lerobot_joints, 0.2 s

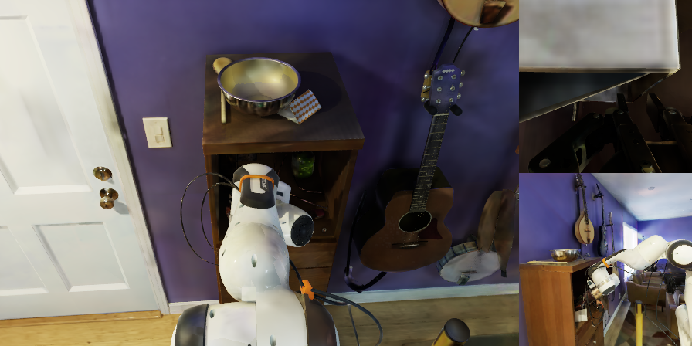R joints 16 -2 -16 -130 96 155 -118, 648 45 317, 73 45 -51, -55 83 -7, 26. Camera -188 0 1212, 73 -2 -69, -1 -100 1
{"j1.pos": 16.3, "j2.pos": -2.1, "j3.pos": -15.6, "j4.pos": -129.9, "j5.pos": 96.4, "j6.pos": 154.7, "j7.pos": -118.0, "grip.pos": 30}

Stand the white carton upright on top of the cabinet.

{"j1.pos": 16.4, "j2.pos": 0.4, "j3.pos": -15.5, "j4.pos": -128.5, "j5.pos": 98.5, "j6.pos": 153.5, "j7.pos": -120.1, "grip.pos": 30}
